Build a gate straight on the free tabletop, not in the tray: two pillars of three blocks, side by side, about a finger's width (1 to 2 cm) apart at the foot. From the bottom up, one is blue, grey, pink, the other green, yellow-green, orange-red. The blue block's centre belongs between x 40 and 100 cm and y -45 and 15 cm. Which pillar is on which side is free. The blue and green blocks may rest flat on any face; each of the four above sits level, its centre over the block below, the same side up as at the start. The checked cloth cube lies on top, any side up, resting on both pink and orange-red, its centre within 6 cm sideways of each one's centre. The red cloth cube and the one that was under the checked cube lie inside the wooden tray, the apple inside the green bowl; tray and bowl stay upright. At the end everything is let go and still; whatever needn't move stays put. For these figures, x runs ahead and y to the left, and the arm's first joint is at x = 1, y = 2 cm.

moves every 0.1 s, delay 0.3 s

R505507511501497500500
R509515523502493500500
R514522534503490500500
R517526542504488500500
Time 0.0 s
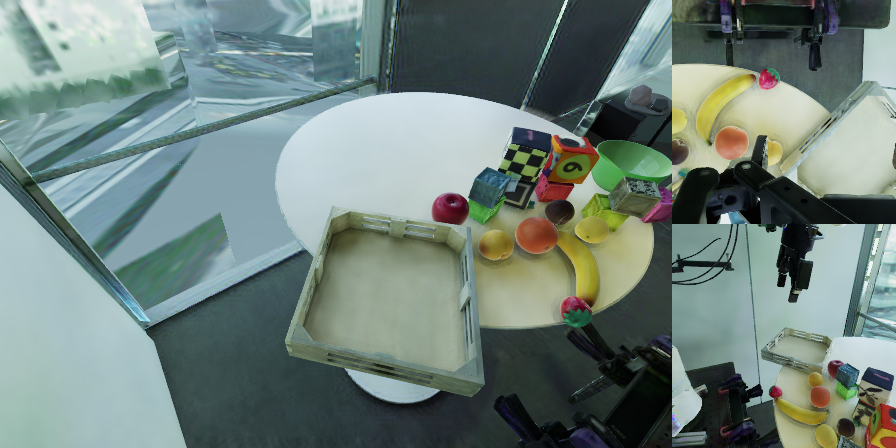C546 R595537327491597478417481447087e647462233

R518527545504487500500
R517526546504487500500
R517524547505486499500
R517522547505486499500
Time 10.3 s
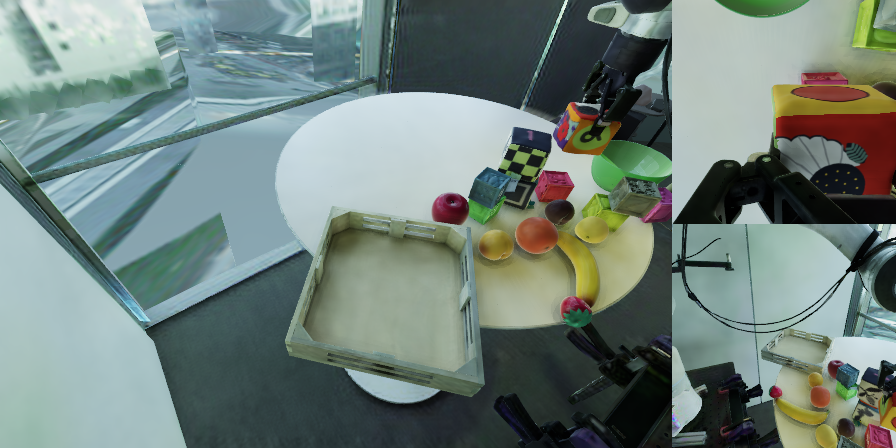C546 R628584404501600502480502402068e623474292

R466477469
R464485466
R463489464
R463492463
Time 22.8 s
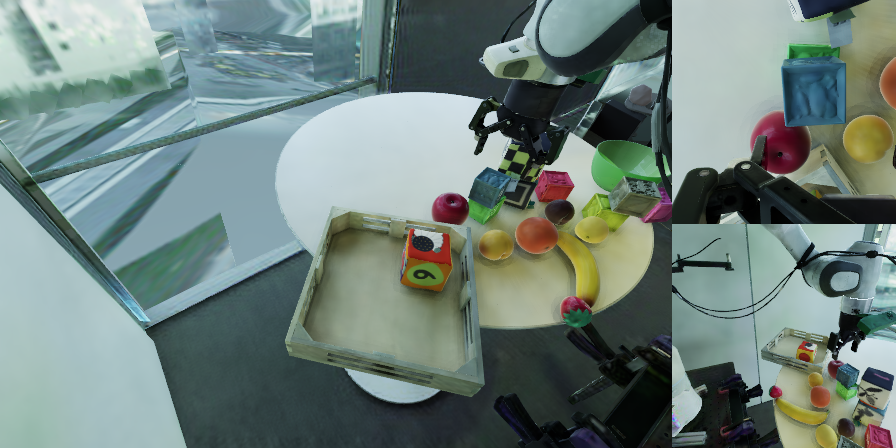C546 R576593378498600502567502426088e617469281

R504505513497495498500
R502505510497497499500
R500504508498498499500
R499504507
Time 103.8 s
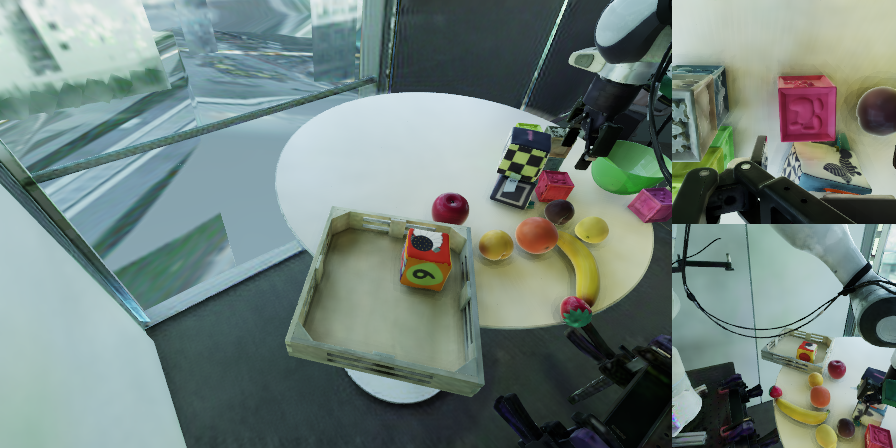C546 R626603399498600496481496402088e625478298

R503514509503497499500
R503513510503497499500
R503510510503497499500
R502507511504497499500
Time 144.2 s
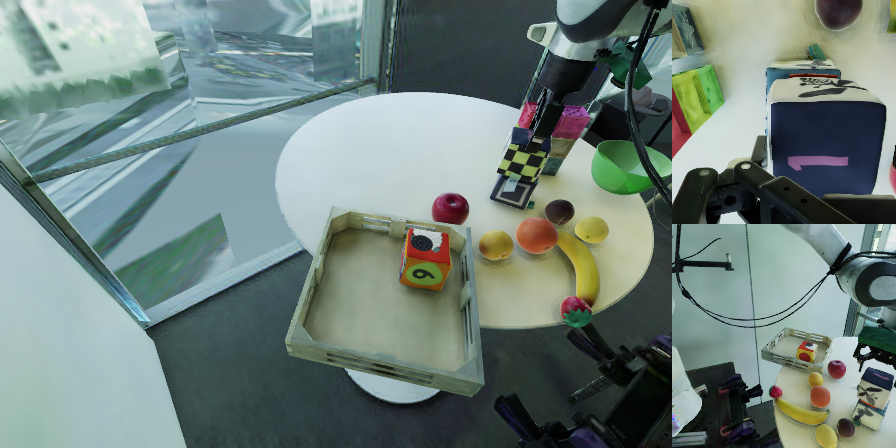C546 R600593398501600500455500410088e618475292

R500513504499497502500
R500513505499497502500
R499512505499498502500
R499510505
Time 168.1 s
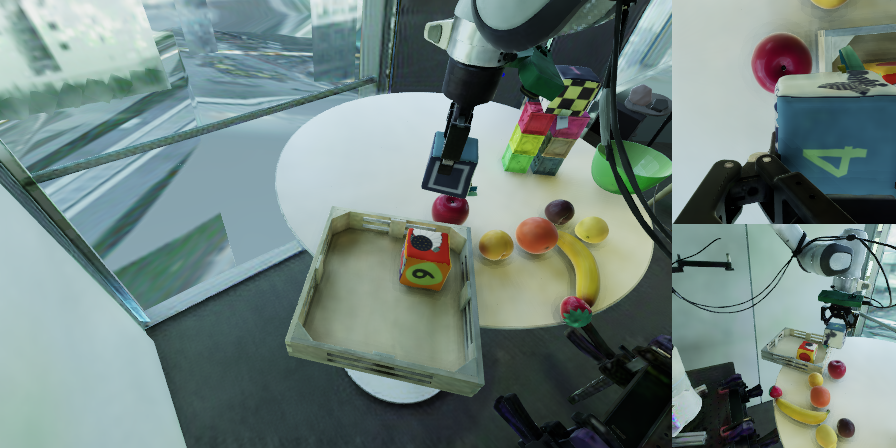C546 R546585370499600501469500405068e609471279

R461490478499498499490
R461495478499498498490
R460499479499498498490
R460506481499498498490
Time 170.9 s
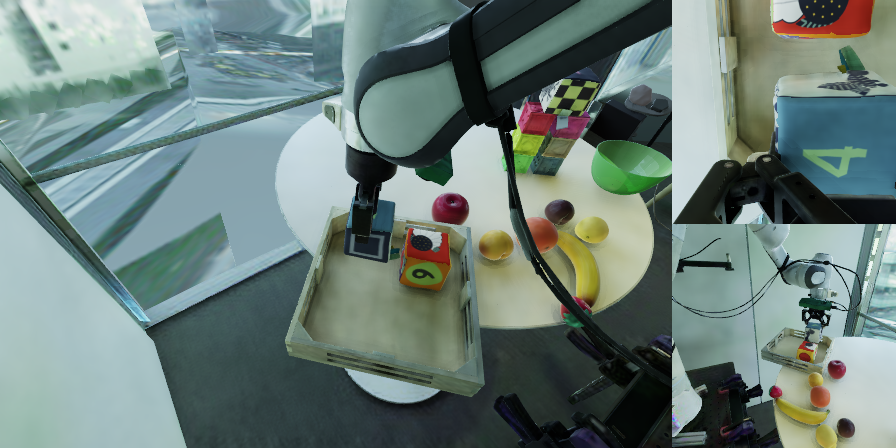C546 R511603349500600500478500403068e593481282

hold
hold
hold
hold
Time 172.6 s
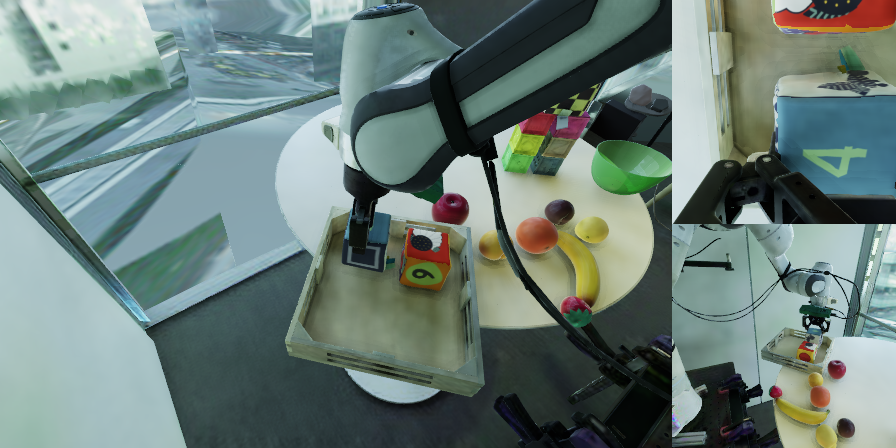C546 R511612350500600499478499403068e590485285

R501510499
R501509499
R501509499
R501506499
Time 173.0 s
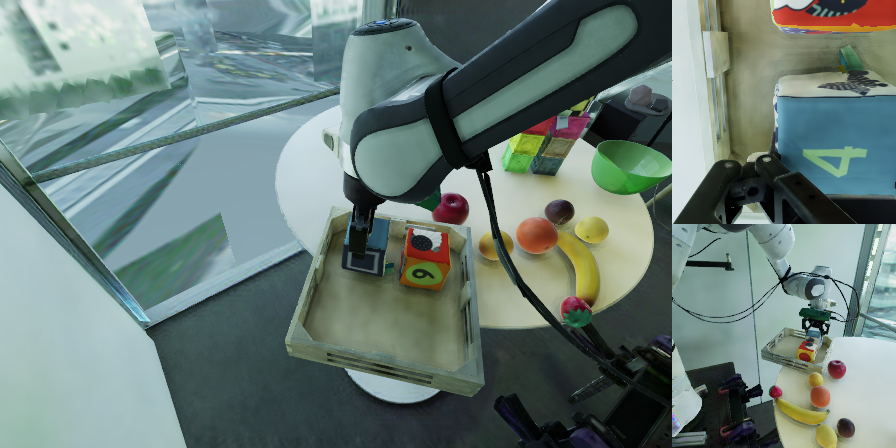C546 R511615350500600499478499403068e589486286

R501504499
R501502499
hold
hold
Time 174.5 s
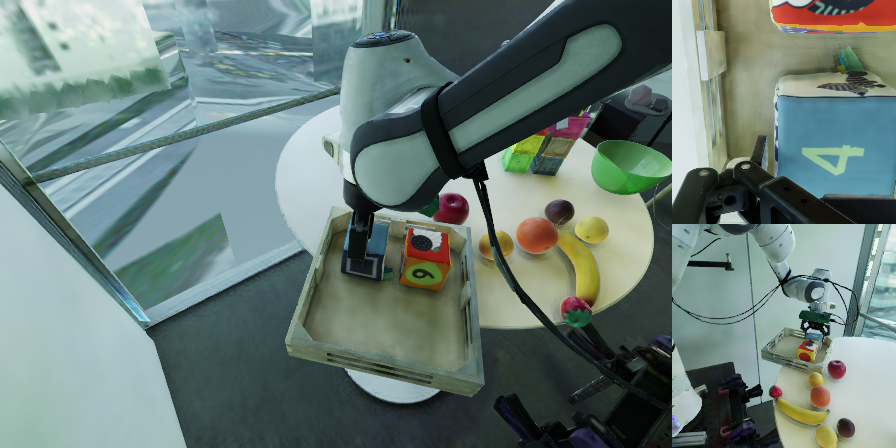C546 R511618350500600499478499402088e588487287

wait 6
R501484500
R501470500
R509459504500505499500
R518454506499510499500
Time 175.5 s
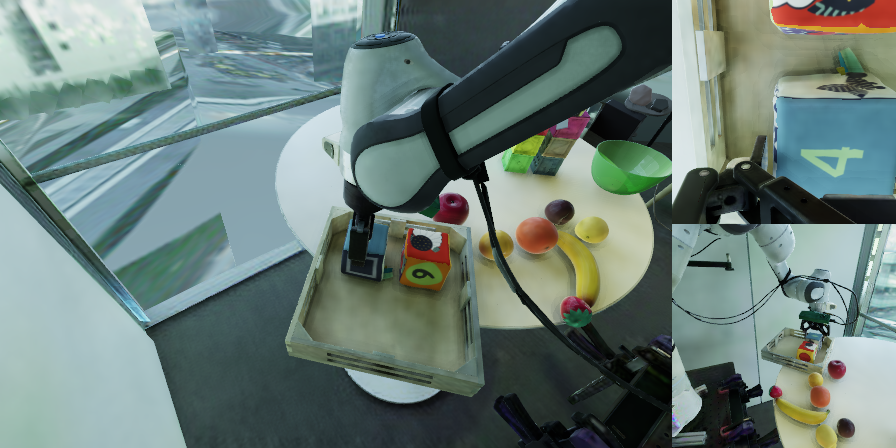C546 R511618350499600499479499402088e589487287

R530459510498517498500
R537468511498523499500
R541477511497526499500
R542483511497528499500
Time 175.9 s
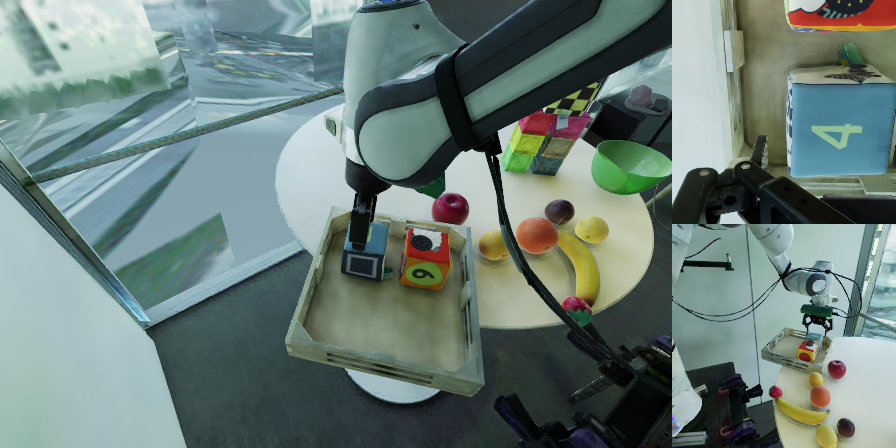C546 R512608353499600502475501403088e591483285

R542487511496529499500
R541489511496529499500
R541490511497529500500
R541491512497530500500
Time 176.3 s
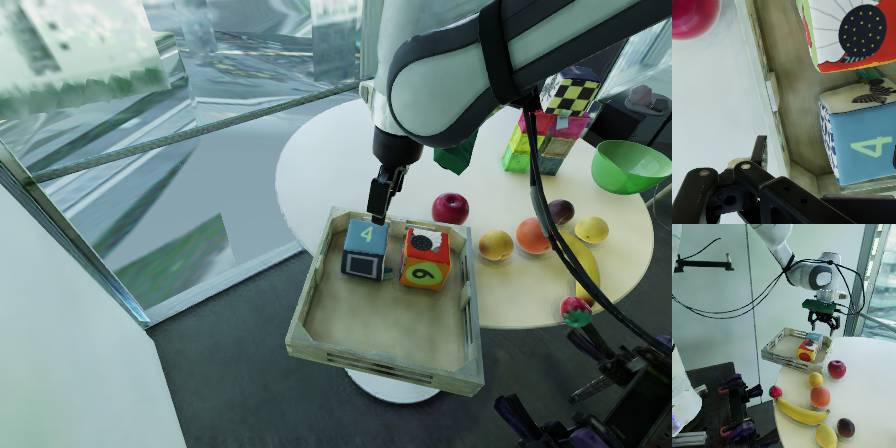C546 R523601359499600503454502411088e597478283

R540492512497530500500
R539494512497530500500
R538496512497529501500
R538498512497529501500
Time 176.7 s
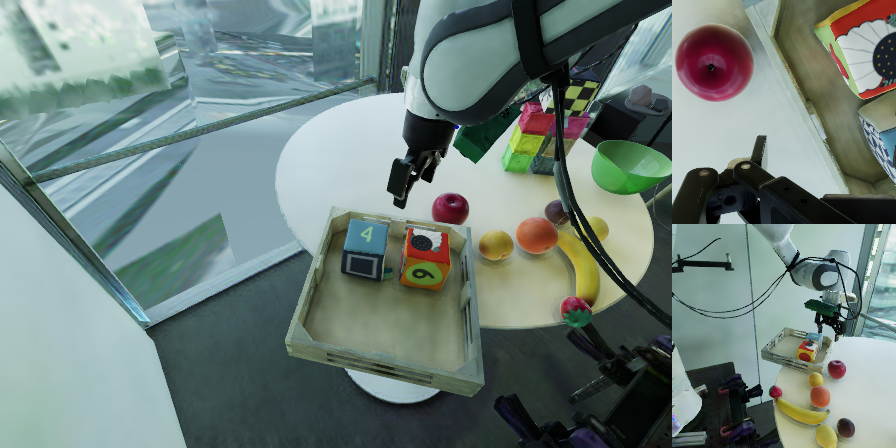C546 R536599366500600502432502426088e601476282

R526498507497522501500
R522500507498520501500
R518502506498519501500
R517503506498518501500
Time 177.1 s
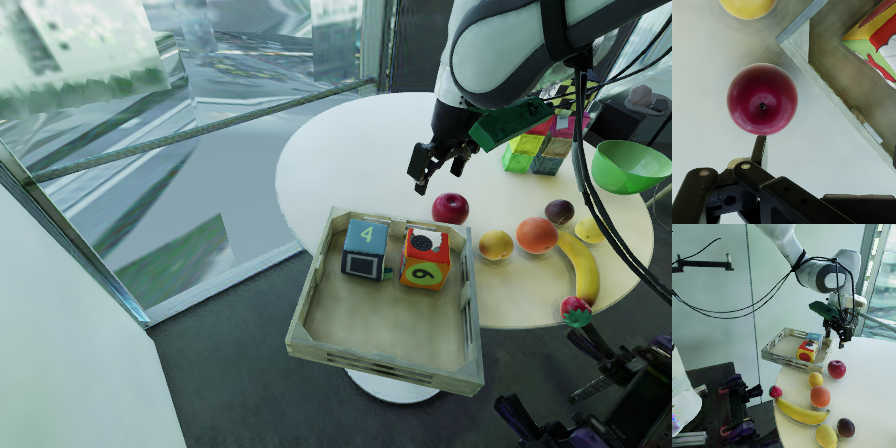C546 R548599372500600502416501446088e604475283

R513502504498515501500
R510505504499512501500
R506507503499511501500
R504508502499510501500
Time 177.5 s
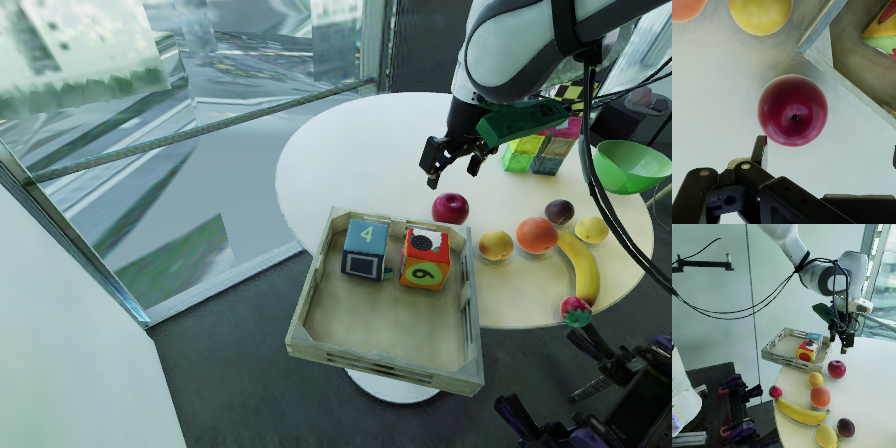C546 R555600374501600501408501460088e605474283

R503509503499509501500
R503510504499508501500
R503511505499508501500
R503511505499508501500
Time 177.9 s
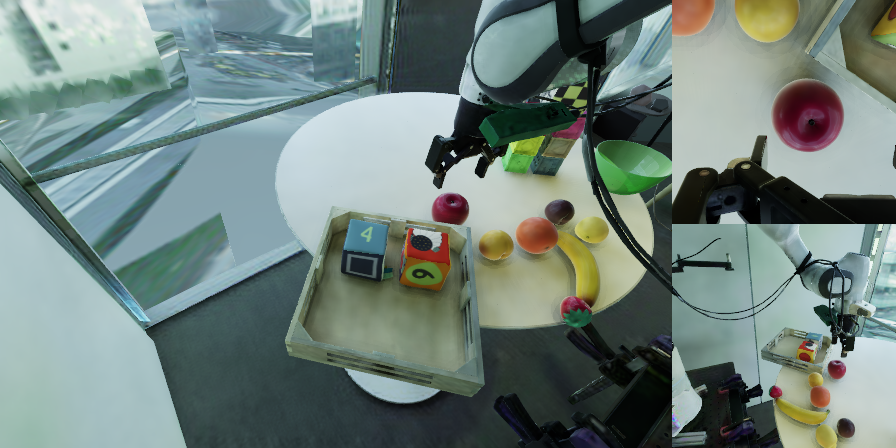C546 R558601375501600501406501467088e606474284

R502510505499507501500
R500508504499506501500
R498506503500505501500
R496504503500505501500
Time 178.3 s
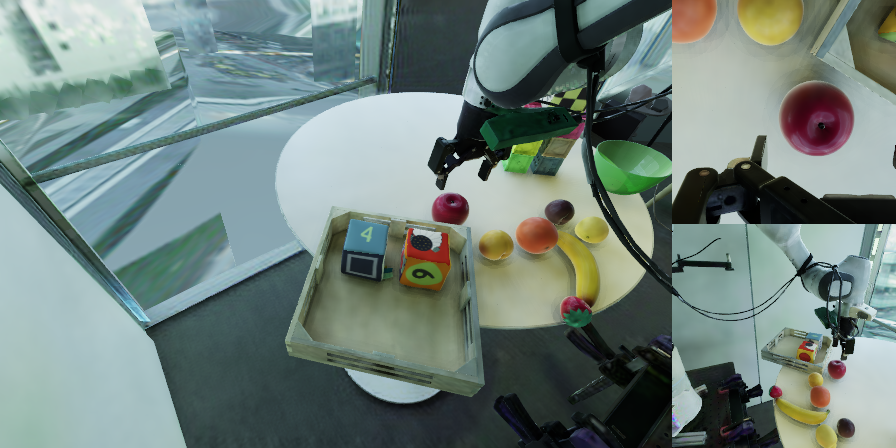C546 R560602376501600500404501471088e606475284

R496504502499504501500
R496504501499504501500
R496504501499504501500
R497503502499503501500
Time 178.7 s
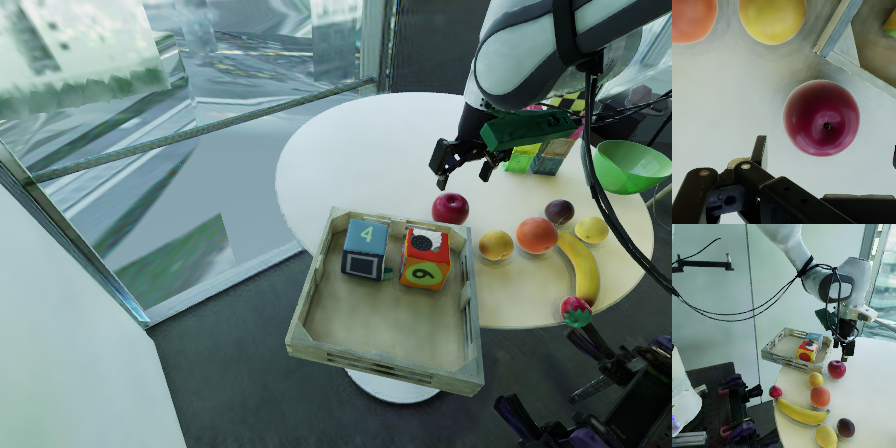C546 R560603376501600501404501472088e605475285

R497502502
R497501503
R497500503
R497499503
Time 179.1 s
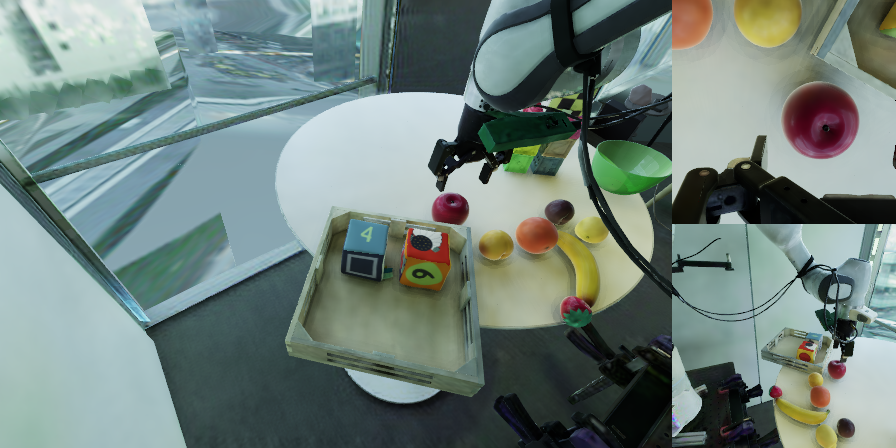C546 R560604376500600500403500475088e605475285

R498499502
hold
hold
hold
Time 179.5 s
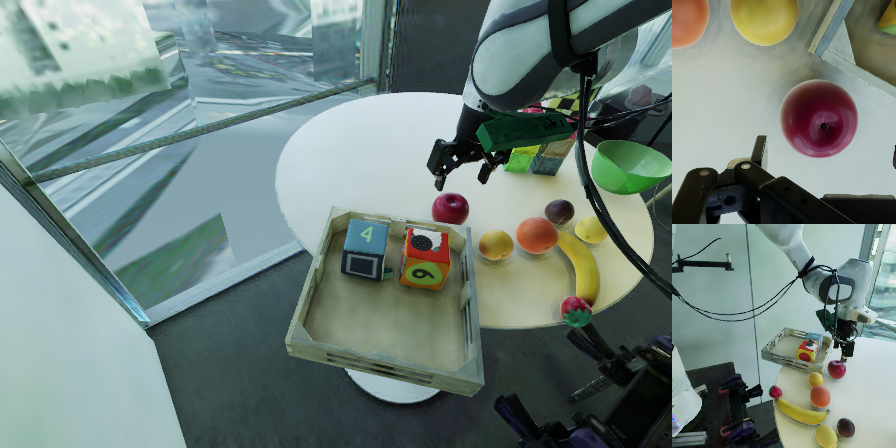C546 R560604377500600500403500476088e605476286

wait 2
R500507499
R500514500
R500526500
R500532501
R500530502
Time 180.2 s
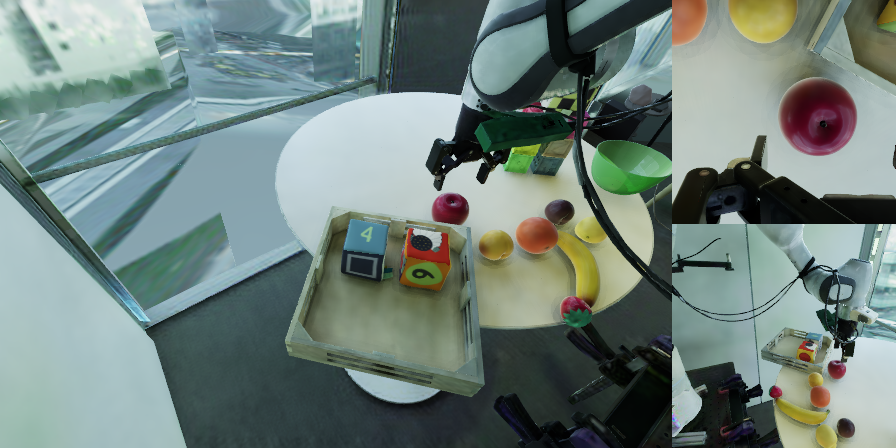C546 R559605377500600500403500476088e605476286

R500528503
R500523503
R499518503
R499515503
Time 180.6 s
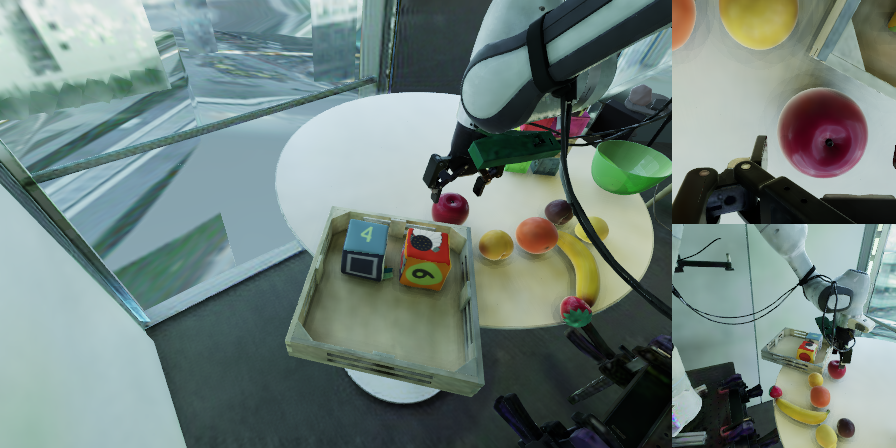C546 R560613376500600499403500477088e602479289

R499512503
R499510503
R499509503
R499509503
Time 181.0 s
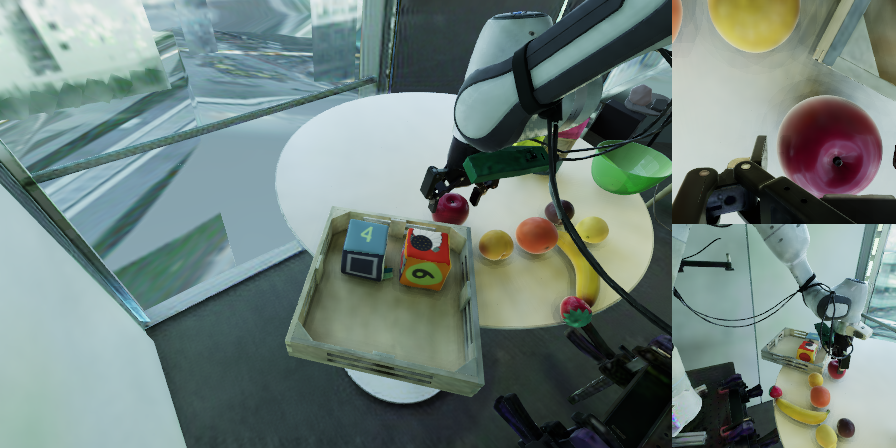C546 R560619376500600499403500478088e601482291

R499508503
R499507503
R500504503501497501500
R500502503501497501500
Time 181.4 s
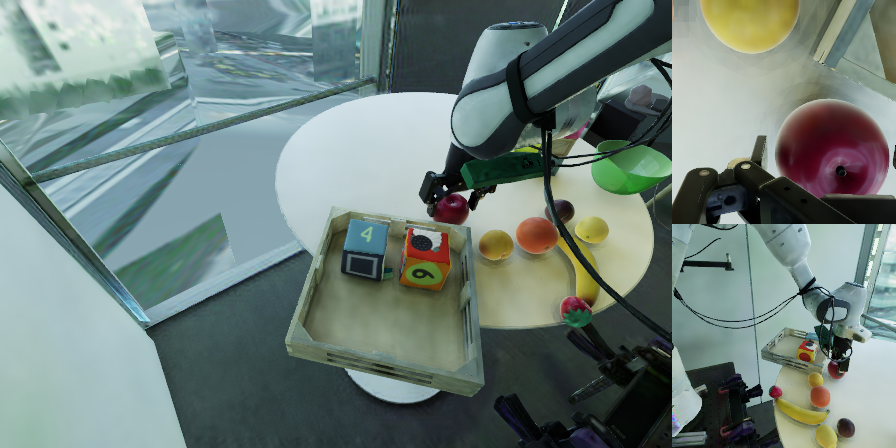C546 R560622376500600499402500478088e600483293

R500501503501497501500
R500500503501497501500
R499500503501497501500
R500500502
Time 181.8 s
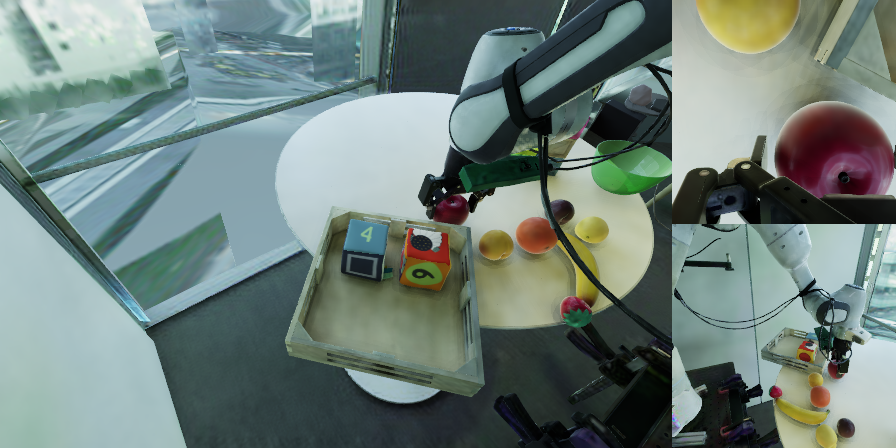C546 R560623376501600499402500478088e599484293

hold
hold
hold
hold
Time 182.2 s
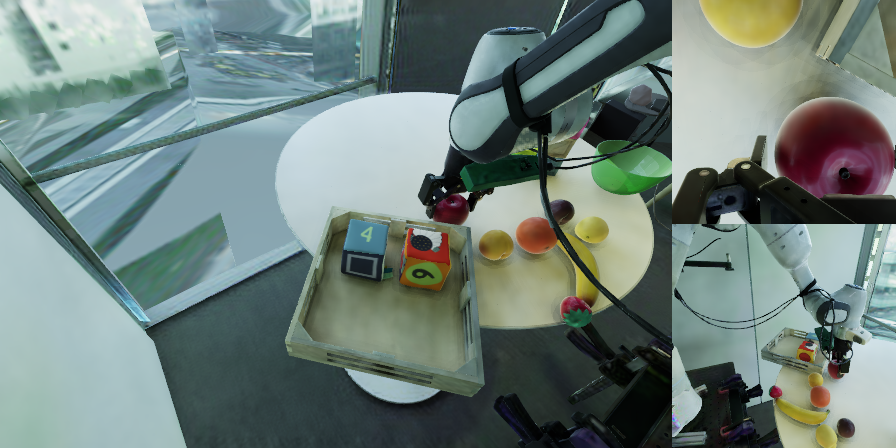C546 R559623377500600499403500476088e599484293

hold
R500500499500500500460
R500500499500500500460
R500500499500500500460
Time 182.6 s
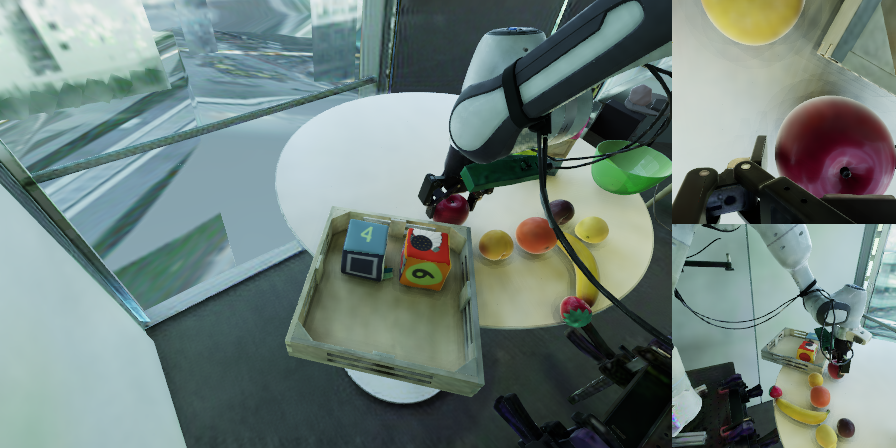C546 R559623377500600500403500475088e599484294

R500500499500501500460
R501501499500500499460
R501501499500500499460
R501501499500500499460
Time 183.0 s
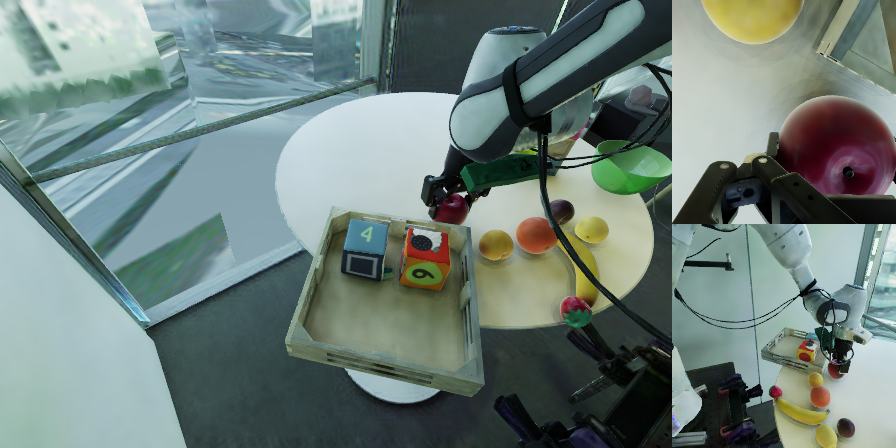C546 R559623377499600500403499475072e599484293

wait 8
R508496501
R515492503
R527487507
R539481510
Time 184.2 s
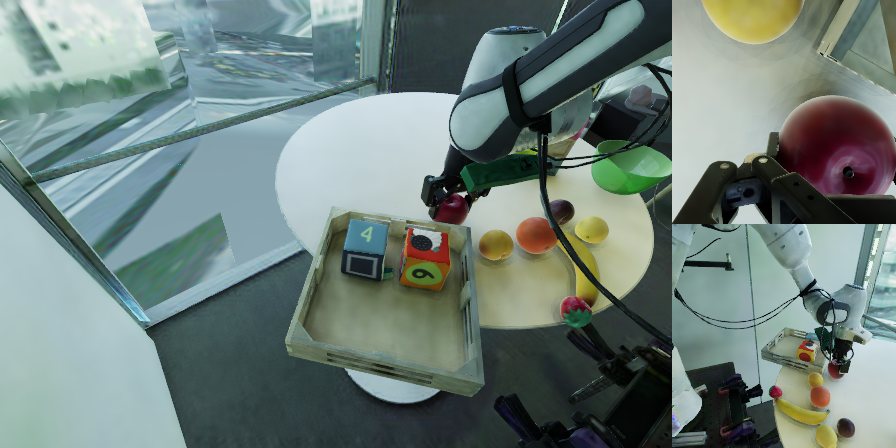C546 R559623377500600500403500475072e599484293

R546477511
R548472510
R547469508
R546468506
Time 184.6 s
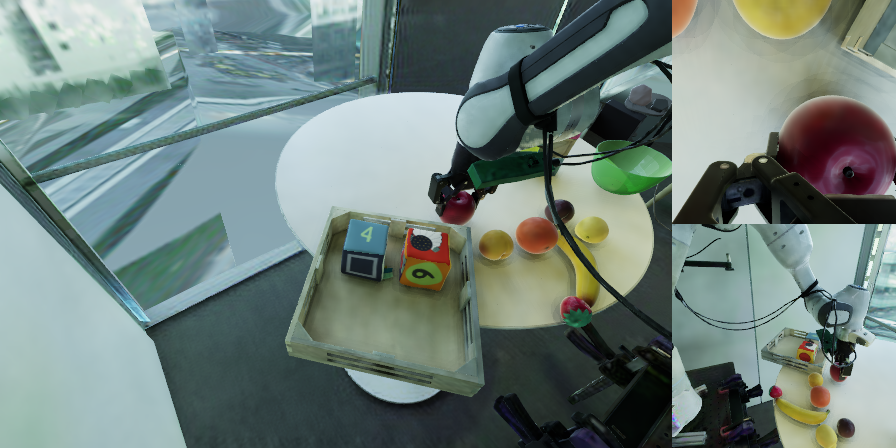C546 R565623380501600501403501476072e601484294

R545469505
R544470504
R544471504
R544472505
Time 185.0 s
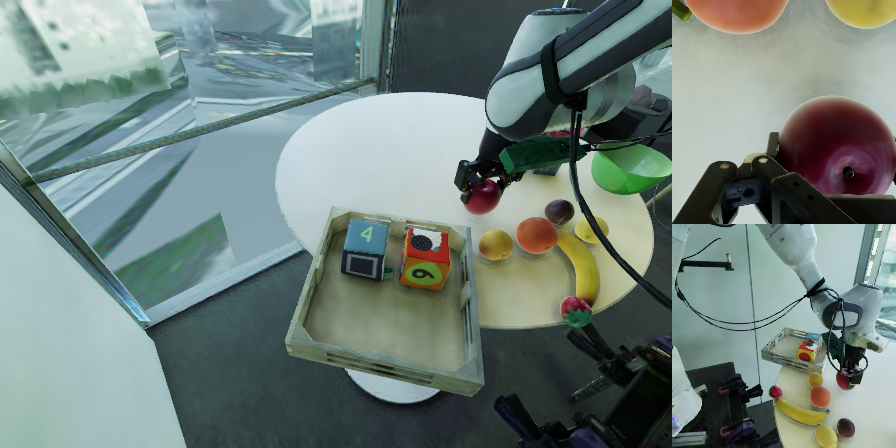C546 R579618385502600501403502477072e606481294

R545472505
R545473505
R545473505
R544473506
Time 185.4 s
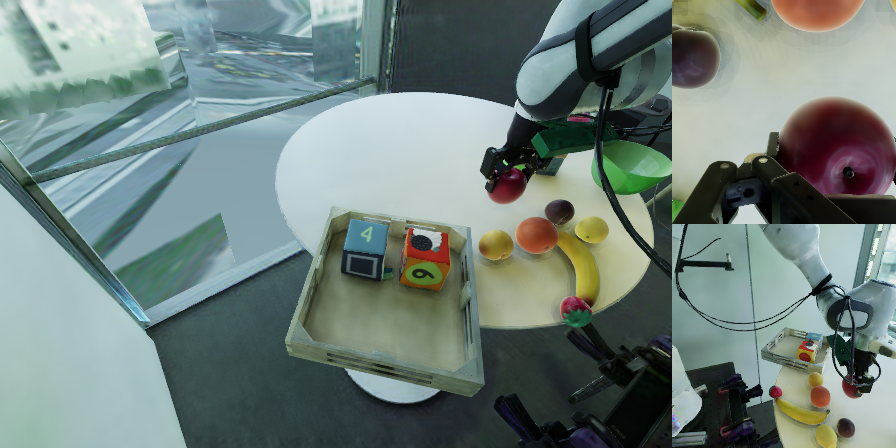C546 R592613388502600501403502477072e611479294

R544474506
R543474507
R543474508
R543474510
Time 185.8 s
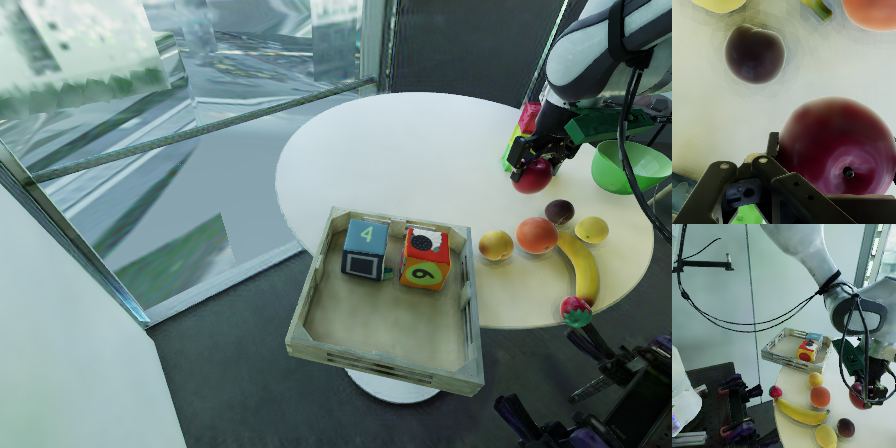C546 R605609392502600501403502477072e615477294

R543474512
R543474513
R543475513
R543476513
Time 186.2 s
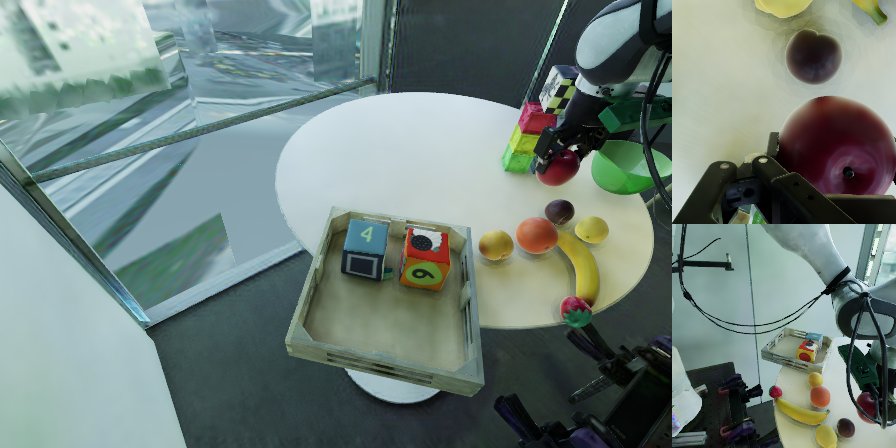C546 R618606394502600500403502477072e620476294

R543477514
R543478514
R543480516
R544482517
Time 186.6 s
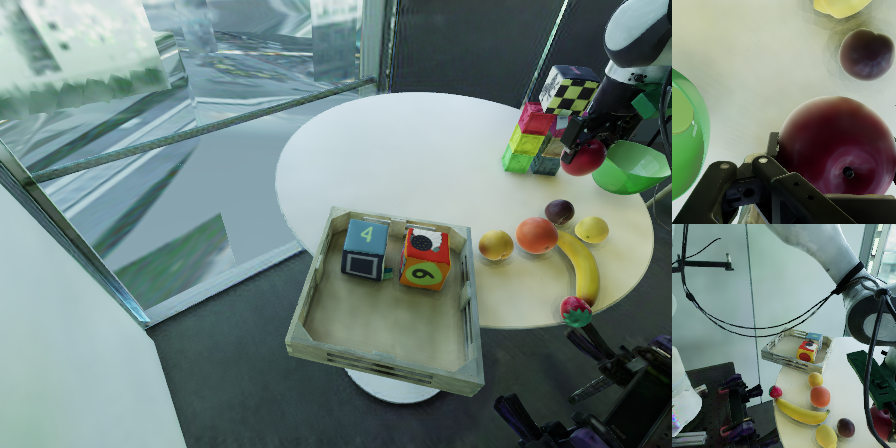C546 R632602398502600500403502477072e624476295

R544485518
R544487518
R544489519
R543490519500499503490
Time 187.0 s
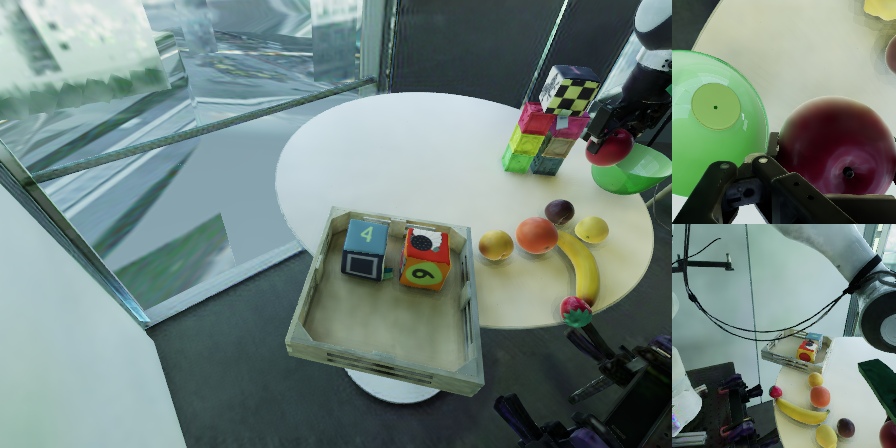C546 R645597401502600500403502477072e627476296

R530491516500499503490
R526493515500499504490
R523494514500499504490
R522494514500499504490
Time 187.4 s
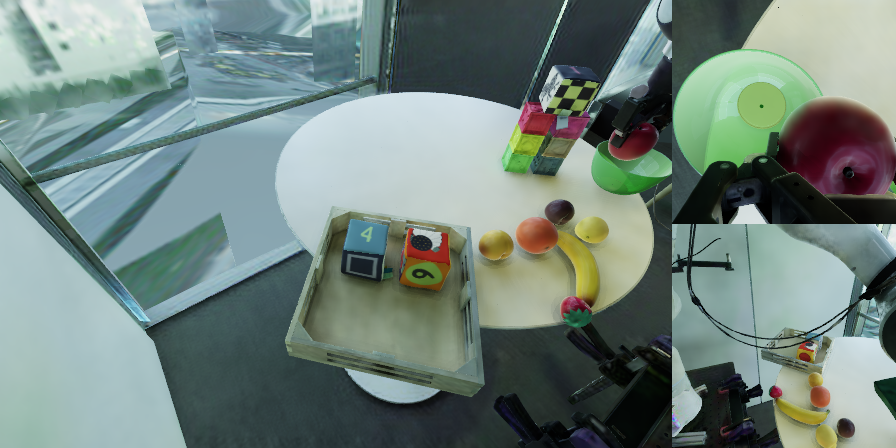C546 R659596404503600500403503477072e631479299

R518494512500499503490
R514497511500499503490
R510499510500499503490
R509500509500499504490
